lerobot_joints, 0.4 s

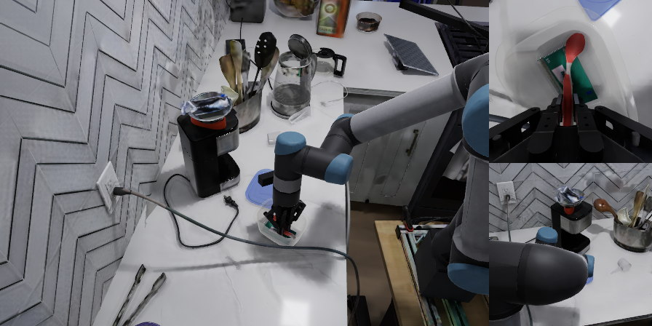R joints -198 -74 119 -129 -78 33, 505 29 48, -2 23 -97, -79 -60 -12, 12. Camera 500 686 976, 12 -69 -71, -99 -17 -1
{"j1.pos": -198.5, "j2.pos": -74.1, "j3.pos": 119.1, "j4.pos": -129.5, "j5.pos": -77.6, "j6.pos": 33.3, "grip.pos": 14}

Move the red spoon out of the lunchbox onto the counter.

{"j1.pos": -196.7, "j2.pos": -82.4, "j3.pos": 114.9, "j4.pos": -116.7, "j5.pos": -78.1, "j6.pos": 32.8, "grip.pos": 0}
